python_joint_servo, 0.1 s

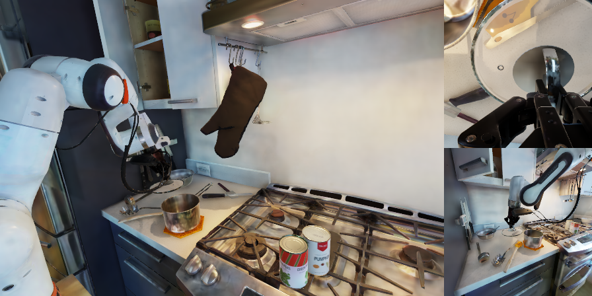R joints -5 25 37 -111 -38 145 44, 603 316 173, 30 3 -95, -19 98 -3, 13. Camera -4 -560 562, 75 61 -25, 61 -78 -8
arm.servo_j([-0.096, 0.445, 0.638, -1.945, -0.665, 2.524, 0.762])
arm.gripper.move(0.013)

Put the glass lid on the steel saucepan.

arm.servo_j([-0.239, 0.288, 0.697, -2.126, -0.549, 2.639, 0.654])
arm.gripper.move(0.000)
